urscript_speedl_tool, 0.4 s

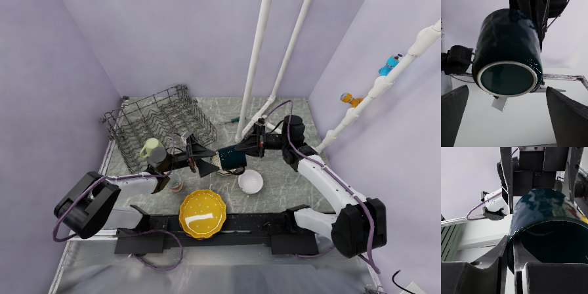R 74 561 336, -99 11 10, 9 98 -17, 5. L -14 610 311, 97 -10 22, -14 -98 16, 89. Camera 855, 2 86 52, 100 -2 0

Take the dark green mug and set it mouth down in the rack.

speedl(in_tool([0.000, 0.000, 0.000, 0.00, 0.00, 0.00]), a=5) # right
rq_move(255) # right
speedl(in_tool([0.001, -0.002, 0.016, 0.00, 0.00, -0.01]), a=5) # left
rq_move(0) # left
